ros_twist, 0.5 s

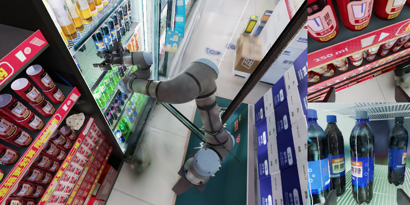R 773 -337 1325, 79 60 -7, 60 -80 0, 87. L 368 364 1355, 48 1 -88, 1 -100 0, 88. Camera 76 3 1936, 35 -44 -83, -78 -63 0

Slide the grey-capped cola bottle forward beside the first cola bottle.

right_twist: {linear: {x: 0.001, y: 0.001, z: 0.000}, angular: {x: 0.00, y: 0.00, z: 0.00}}
right_gripper: {position: 0.088}
left_twist: {linear: {x: 0.000, y: 0.000, z: 0.000}, angular: {x: 0.00, y: 0.00, z: 0.00}}
left_gripper: {position: 0.088}
